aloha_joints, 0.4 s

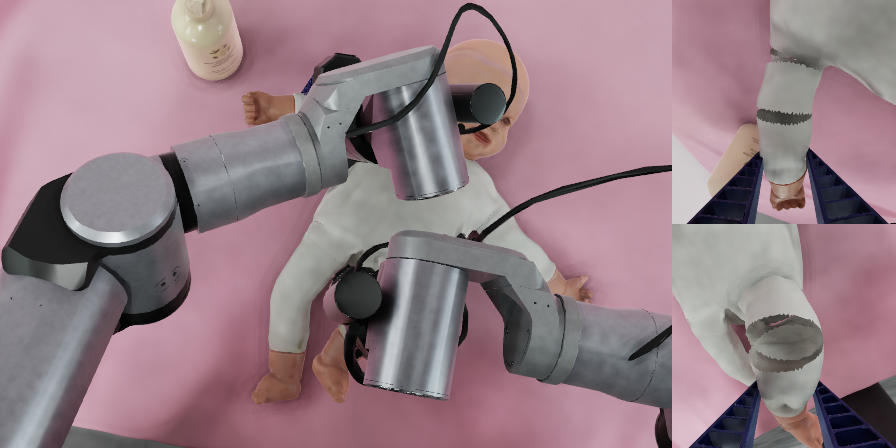R joints -60 -35 65 -119 -59 91 37, 236 -24 115, 4 7 -100, -58 -81 -8, 49. L joints -78 12 -68 -53 44 93 112, 465 92 102, 22 37 -90, -96 -9 -27, 41. Camera 191 2 1034, 16 3 -99, 20 -98 0
[-1.354, 0.208, -1.182, -0.920, 0.769, 1.620, 1.953, 0.40, -1.046, -0.607, 1.140, -2.080, -1.024, 1.585, 0.642, 0.48]

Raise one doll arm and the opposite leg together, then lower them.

[-1.354, 0.208, -1.184, -0.920, 0.769, 1.620, 1.949, 0.28, -1.048, -0.611, 1.138, -2.077, -1.021, 1.584, 0.641, 0.34]
